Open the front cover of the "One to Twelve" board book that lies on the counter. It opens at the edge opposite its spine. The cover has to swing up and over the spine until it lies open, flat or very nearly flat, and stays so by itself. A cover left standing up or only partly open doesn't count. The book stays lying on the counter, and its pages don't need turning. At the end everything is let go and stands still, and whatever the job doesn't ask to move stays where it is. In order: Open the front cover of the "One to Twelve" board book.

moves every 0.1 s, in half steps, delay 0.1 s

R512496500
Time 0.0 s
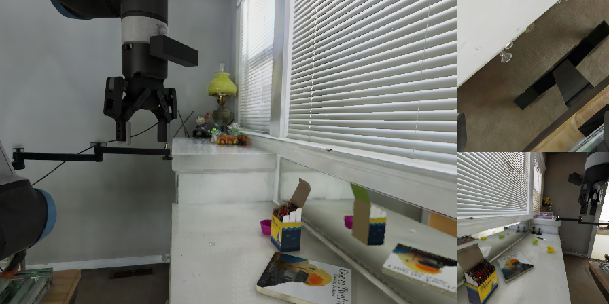C507 R461516368500600499454499411085

R544486499496506498500
R591474500494512494500
R637468504489518492500
R675470513488520489500
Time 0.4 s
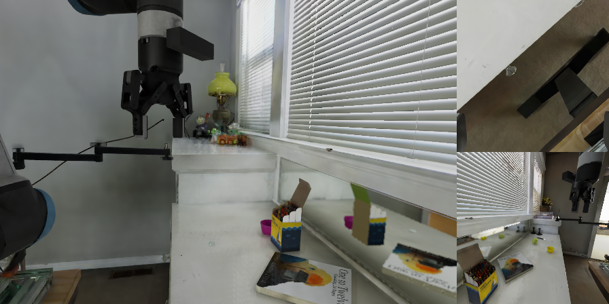C507 R475511368503600495448497414085

R701482528486524488500
R714496542490524485500
R713512557491526484500
R696526566492524485500
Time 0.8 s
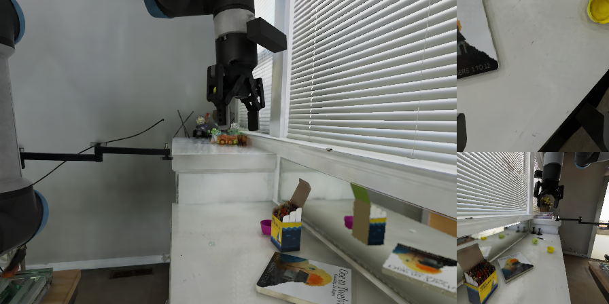C507 R513509374511599487436497423085

R670536568494522485500
R629538559495516488500
R580528541498510492500
R532516520
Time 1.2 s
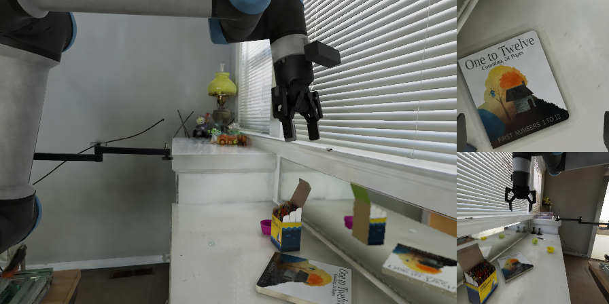C507 R539515385517597482427500431085

R506506506
R499504502
hold
hold
R499504502
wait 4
R504512497
R516542491502508496500
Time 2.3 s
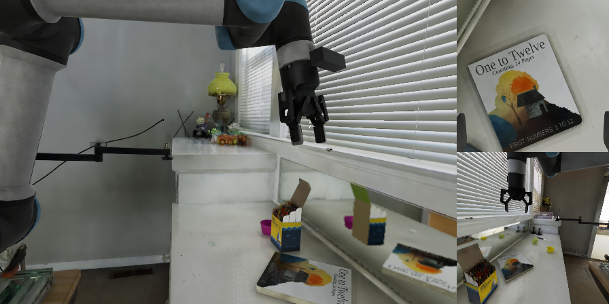C507 R540516386517597482427500432085

R531584481504516493500
R541624470507526490500
R542652461507532490500
R534672455508538489500
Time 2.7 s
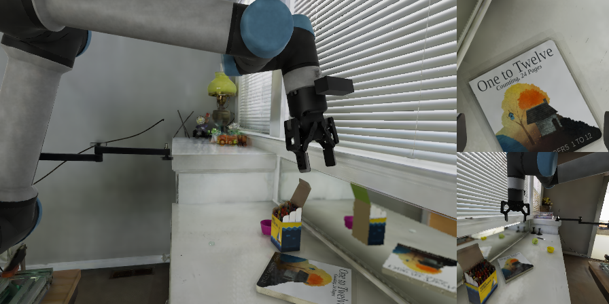C507 R546535382520597483419507442085

R521678450509538487500
R507672449509538487500
R495656451509534487500
R486632458508532489500
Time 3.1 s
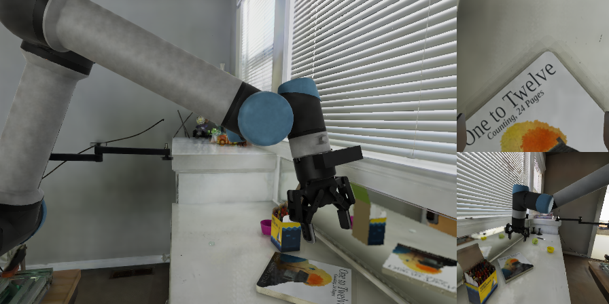C507 R548566374524596483408516463085

R482602465507524490500
R487562477505516496500
R493528487503506499500
R499506493
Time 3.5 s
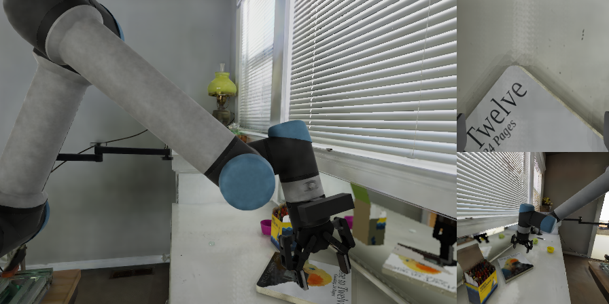C507 R546580370526595484406521474085

R500502496
R500502496
R500502496
R500500496
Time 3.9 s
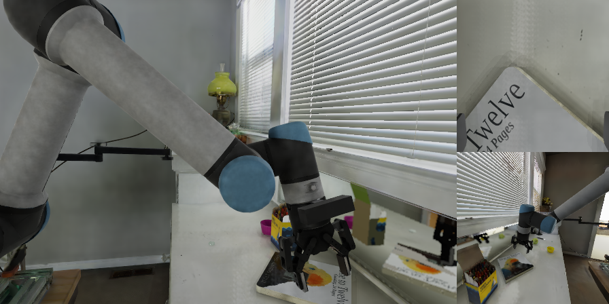C507 R546580369525595484406521474085

hold
hold
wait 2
R499510502
R499522502
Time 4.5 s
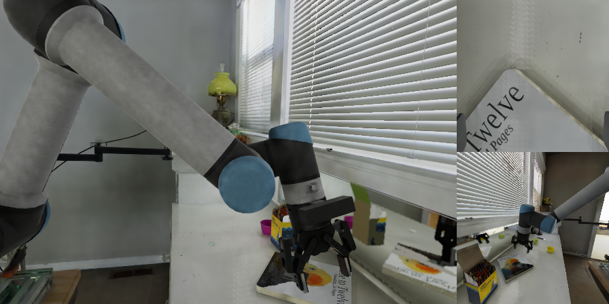C507 R546580369525595484406521474085

R498532504
R500534504
R500524504
R502520505
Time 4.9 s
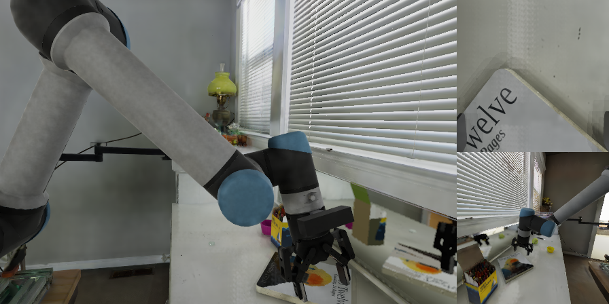C507 R546586369525595484406521474085

R502520505
R501522507
R500516509
R501508510
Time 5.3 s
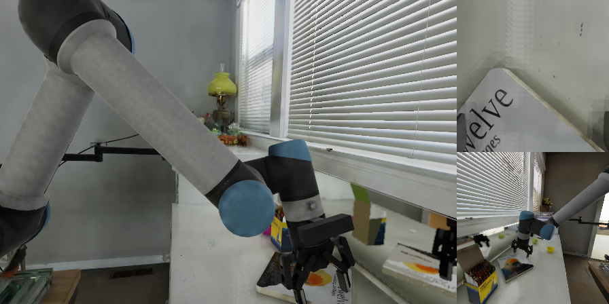C507 R546589369525595484406521474085

R503504511
R503496511
R503492511
R503486511
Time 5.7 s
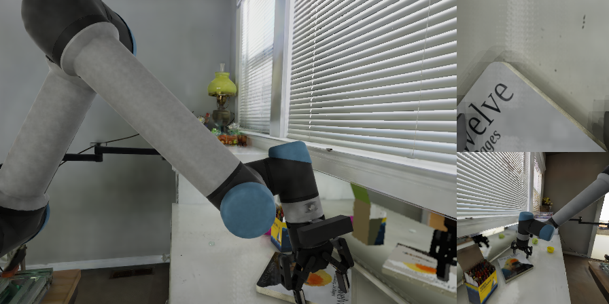C507 R546589370525596484406521474085

R506482510
R506476510504500497500
R508472511505500496500
R507468513507498495500
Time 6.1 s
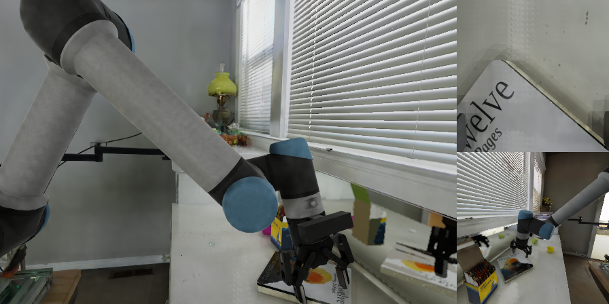C507 R547587372526596486406522475085

R505468512507498495500
R507464513510498494500
R505462512510498494500
R504472509506498497500
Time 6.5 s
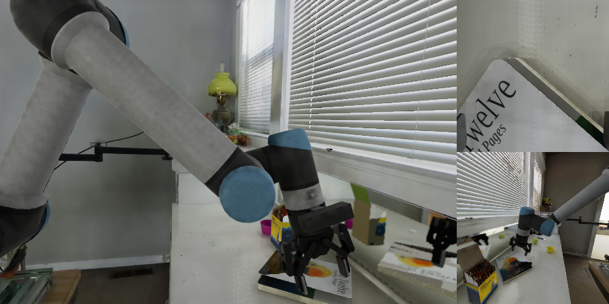C507 R548582374528595491407526475085

R504472509506498497500
R506472510507498495500
R506470510507498495500
R505470512501490498500
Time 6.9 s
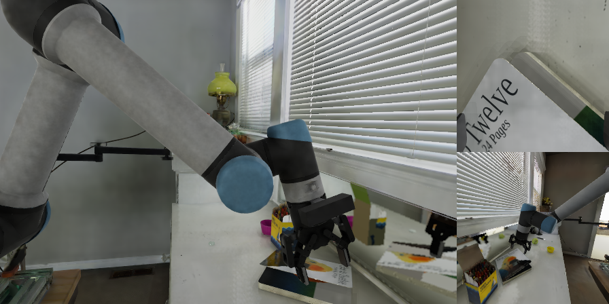C507 R548578375531595496408529475085

R505470516496482500500
R506466522493474501500
R505468523493474501500
R507466524493474501500
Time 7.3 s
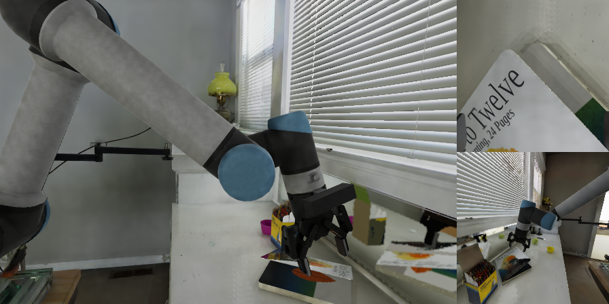C507 R549574378530595497411526462085

R506466526493474501500
R505474521494482499500
R505474521494482499500
R505474523494480499500
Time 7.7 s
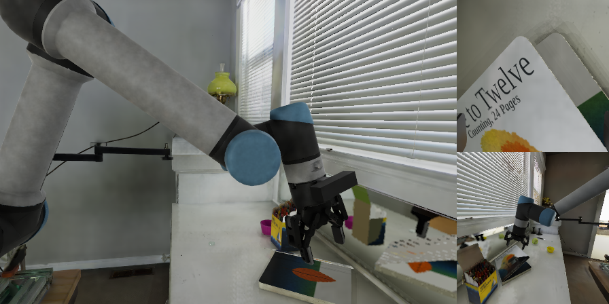C507 R549570380530595496416524451085

R505468528493474501500
R504476523496482500500
R504474523496482500500
R504474525496480500500
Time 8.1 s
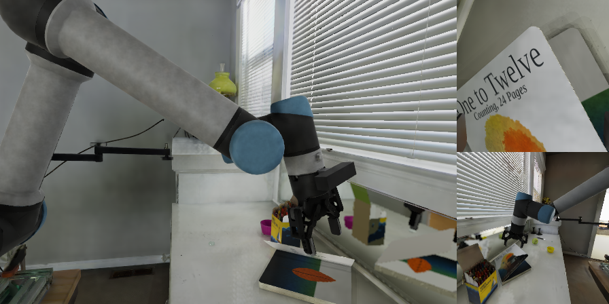C507 R550567384529596497423522440085

R504470530493474501500
R504476523496482500500
R502484513496492498500
R501490507
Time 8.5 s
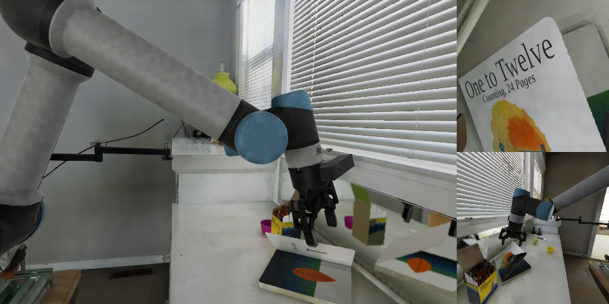C507 R550564387529596497430519431085

R502490505
R502490505
R502492505
R500494504
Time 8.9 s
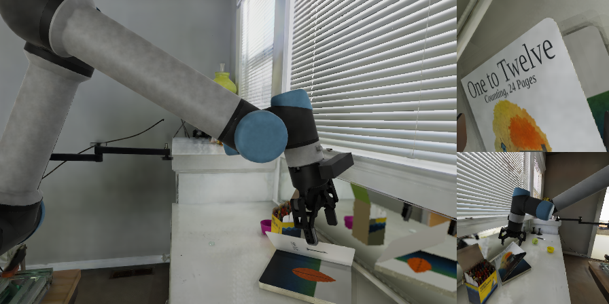C507 R551564387529596497430519431085

R501496503
hold
hold
hold
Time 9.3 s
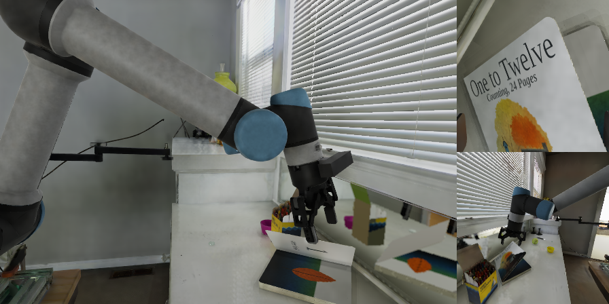C507 R551563388530595497430520431085

hold
R498498508502490501500
R498494517504482500500
R497492521505476498500
R497492519505478498500
R493494521505472498500
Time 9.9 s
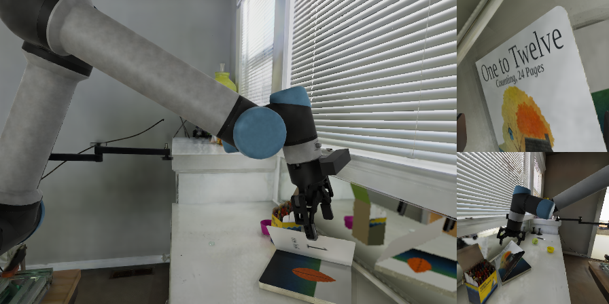C507 R550562392530595503440522423085

R491492525505466496500
R491496520505472496500
R492494514506478497492
R494494511508482498492
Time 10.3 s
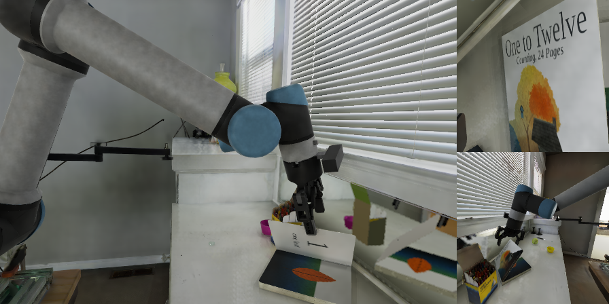C507 R549560396531594512455526415084

R494490506514486496475
R497490501515494497482
R497492494517498498463
R498494492517498498478
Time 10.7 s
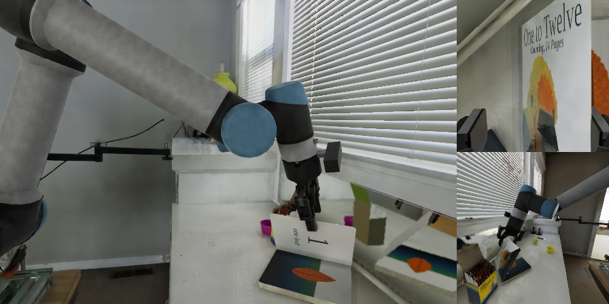C507 R548558397532592522461534415058

R496496491515498497460
R497494494515500497475
R498498495508500498463
R498500495503500499478
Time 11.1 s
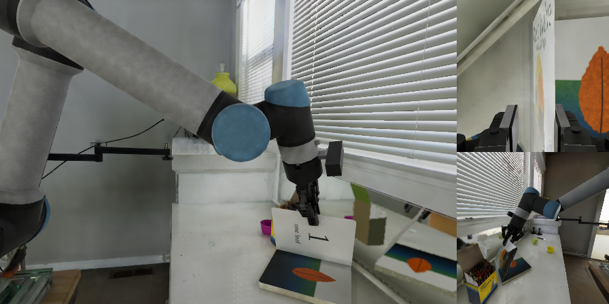C507 R548557397534589531462543418017

R500502496500500500484
R500502496
R499502497
R499502497
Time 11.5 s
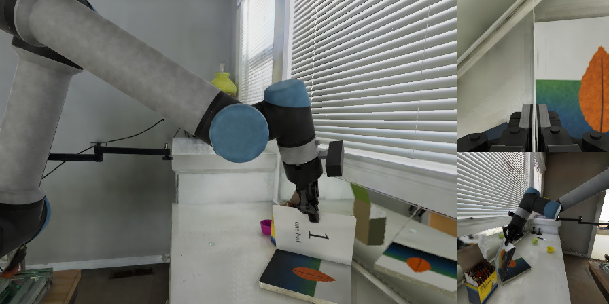C507 R548557397534589531463543418003

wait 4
R499496497
R499490497
R494482490495492502497
R491478484488484505497
R490476481485480506497
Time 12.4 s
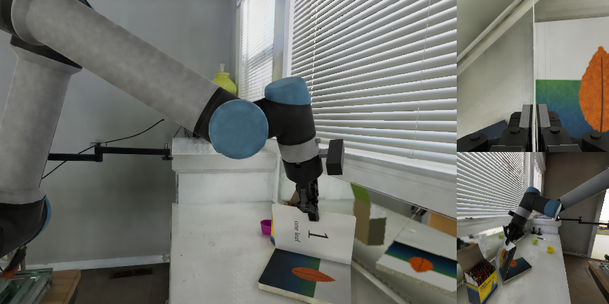C507 R547555395531590530466540415003

R489480483481478506497
R485482485477476505497
R480484487472472505497
R478484490469472506497
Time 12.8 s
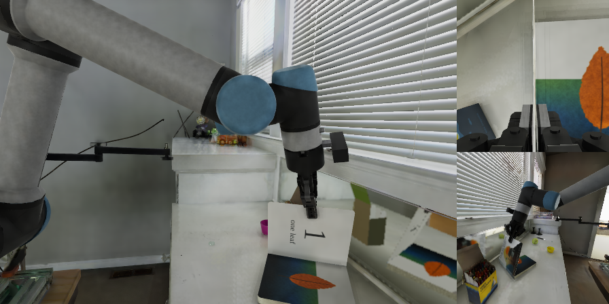C507 R544553392523595521477526406003

R476488494469472503497
R475490496469472503497
R471492498470472502497
R469492499470474500497
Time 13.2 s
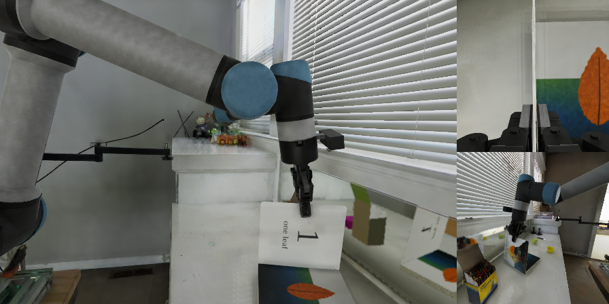C507 R539552390518598505494507400003

R477494501480482498497
R477496501482484499497
R475500500480482498497
R472500501479482500497
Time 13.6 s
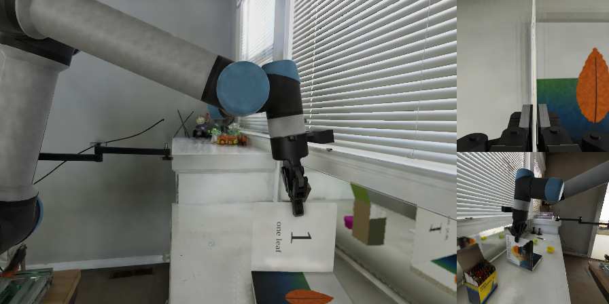C507 R535551390518598494505493400003

R472502501480484498497
R472500501481484497497
R470502502481482497497
R478500502488488498497
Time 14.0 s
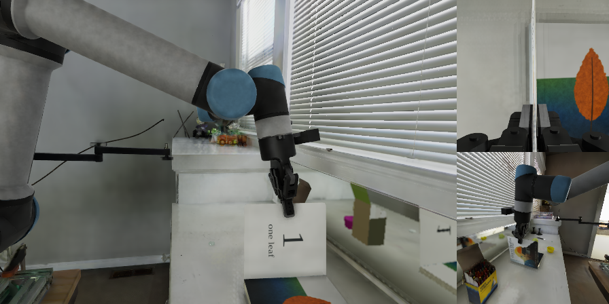C507 R530552389520597485515481403003

R483500502489490499497
R481500501489492496497
R479502500488490498497
R481502501489490496497
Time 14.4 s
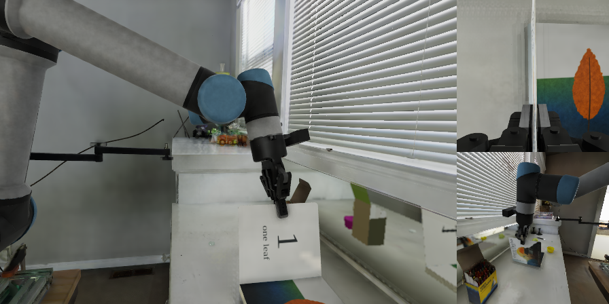C507 R527552389523595479520474405003

R484502500490490497497
R483502502490492497497
R489500503494494499497
R492500502495496497497
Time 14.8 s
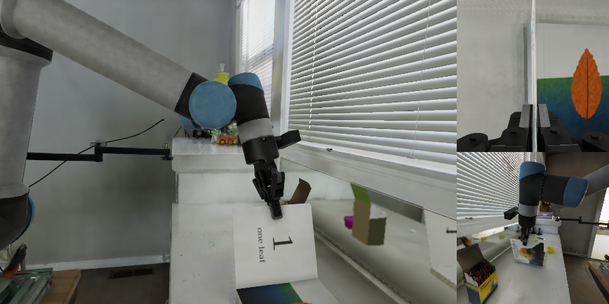C507 R524553389525594475524469408003

R492500502496496498497
R488500500495496497497
R490500501494494499497
R490500501495494497497
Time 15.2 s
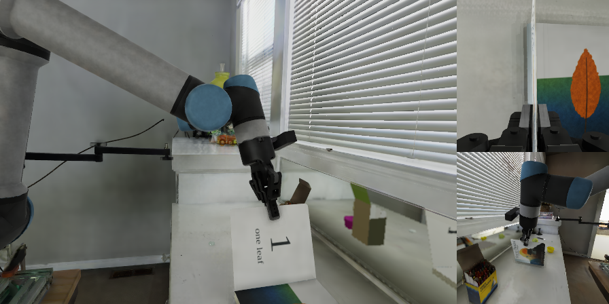C507 R523553388526593473526466410003

R492500502496496498497
R492500502496496498497
R492500502
R492500502496496498497
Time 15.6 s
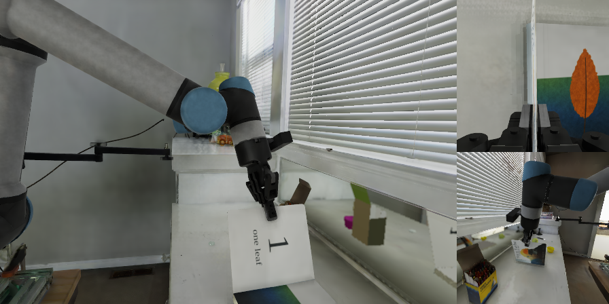C507 R521554388527592472528464411003

R495500502
R495500502496496498497
R495498502
R494498503496496500497
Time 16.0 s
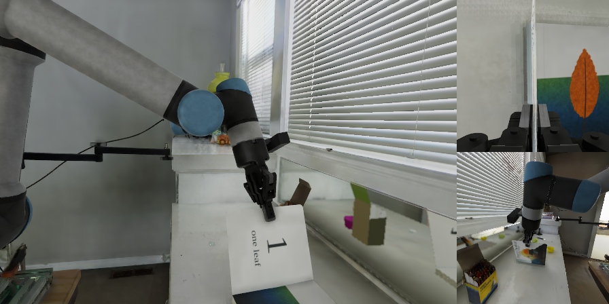C507 R520554388528591471529463412003

R494498503
R492500502496496498497
R493502501496498498497
R495500502496496498497
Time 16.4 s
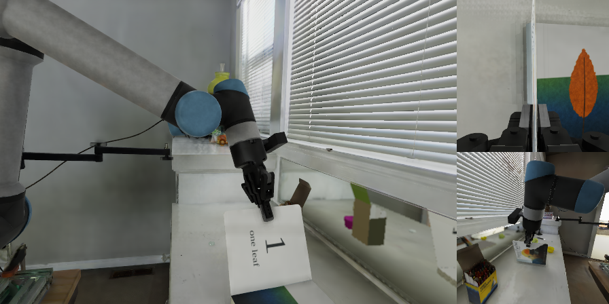C507 R519554388529591470530461413003

R496500503
R496500503
hold
hold
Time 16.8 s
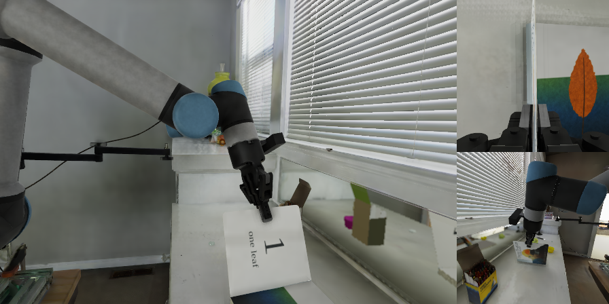C507 R519554388530590469531460414003

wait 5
R497506510492500498529
R495514518485500494529
R496514516487500495529
R495518513487500495515
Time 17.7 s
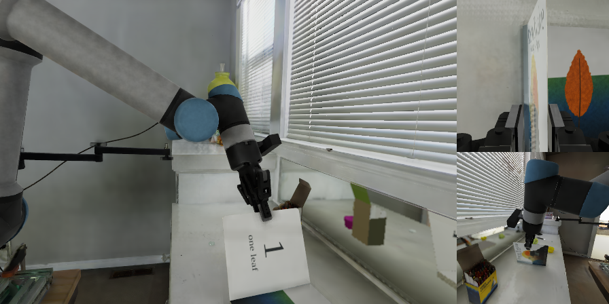C507 R518555390533587463530454417030

R494522515486500497500
R493526521482500495500
R494528519488502498500
R493532517494502499500
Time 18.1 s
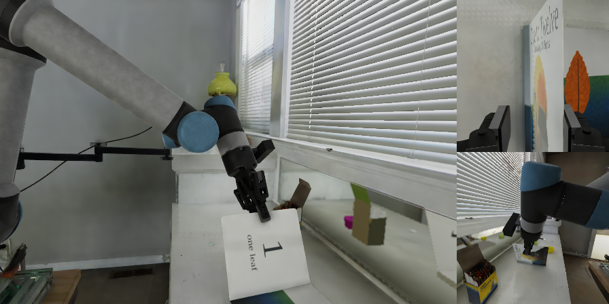C507 R517558393535582456528446421032

R493534517
R495526513498500499500
R494524515
R493526517496500500500
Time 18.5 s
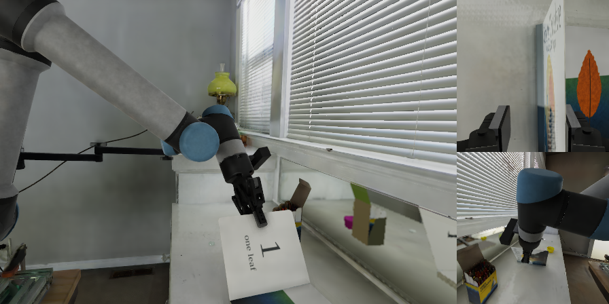C507 R516562396536582455528444422032

R491530520
R493524517
R494524515499500502506
R494528515499500502506
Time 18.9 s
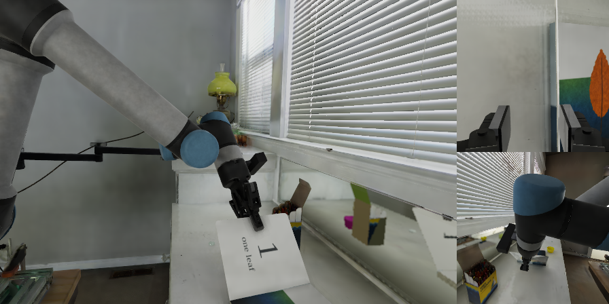C507 R515566399536581454528443422032

R495534518500500500506
R496526511
R496528511500500500505
R494530511
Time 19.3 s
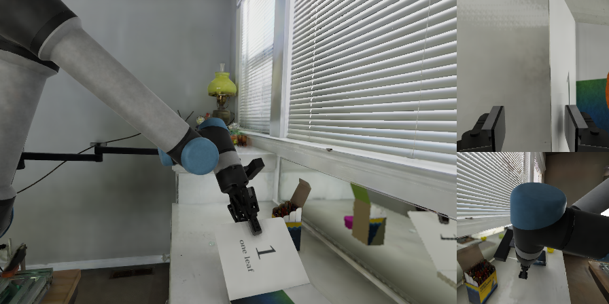C507 R514570402536581454528443422039

R495536513
R495526509
R496528507
R496532507
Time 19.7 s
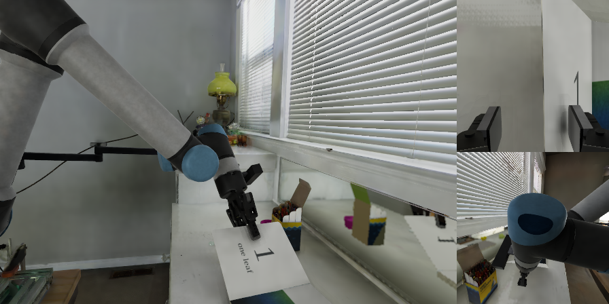C507 R514574404537581454528443422043

R496536507
R496536507
R495536509
R496532507
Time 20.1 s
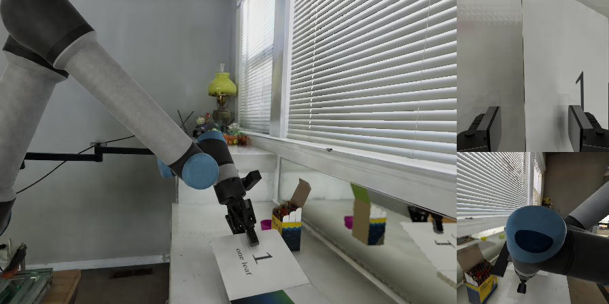C507 R513580405537581454528443422043

R494530506
R495530504
R494528506
R497520505
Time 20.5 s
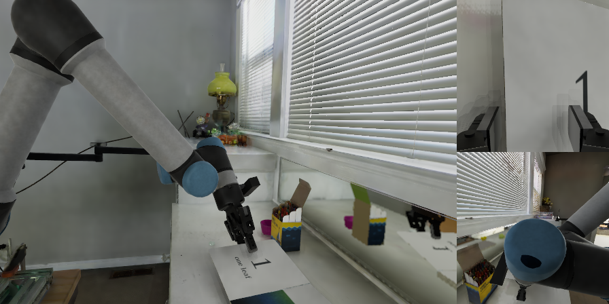C507 R513584407537581454528443422043

R497510505
R497504505
R496502511
R495502518
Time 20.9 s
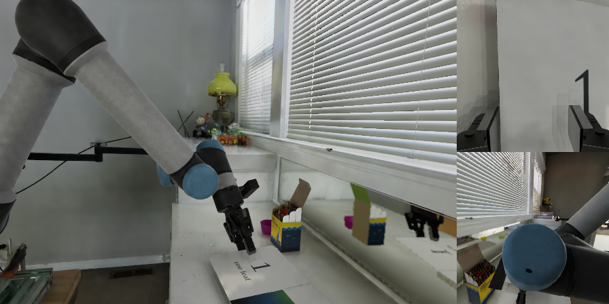C507 R512585408536581454528443423043

R494492519
R495484518
R496474511499500502513
R500470509499500502513
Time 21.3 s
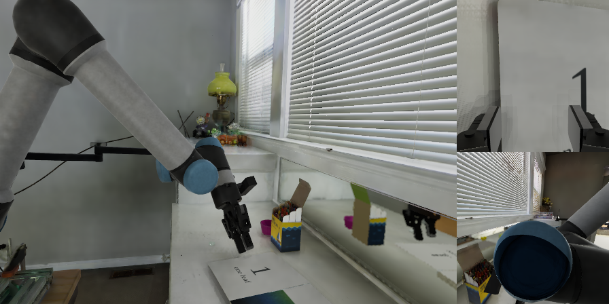C507 R511582411536581454528443423044

R499470506500502500511
R502468505504502502530
R501468503509502505530
R502466501513502509528
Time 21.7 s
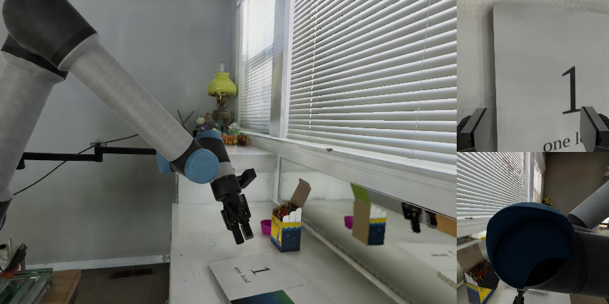C507 R510577412534582455529445422070

R503470499512502507515
R503482499507502504500
R504492497
hold
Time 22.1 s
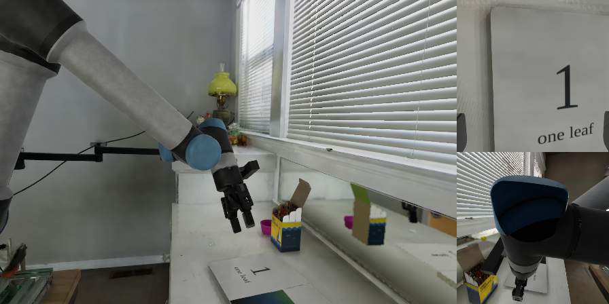C507 R510573412532586459530450419085

R504498497
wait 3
R506484494505502503500
R514444483519502508500
R521392466534502514500
R519354456542500514500
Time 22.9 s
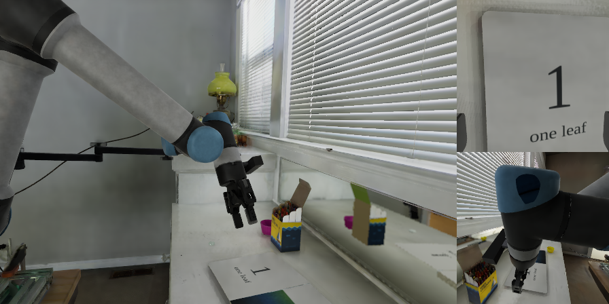C507 R512564409527591467531460414085

R511350456543498510500
R504386468530498503500
R500444484515498501500
R500486496
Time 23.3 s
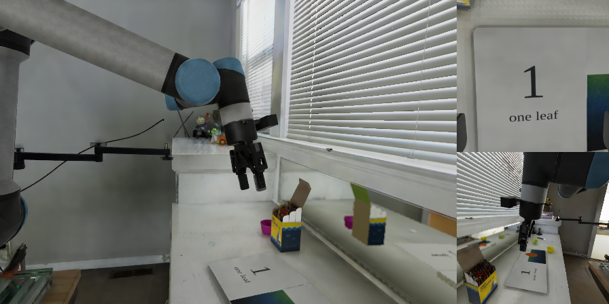C507 R514543403523596487533480408085

hold
hold
hold
hold
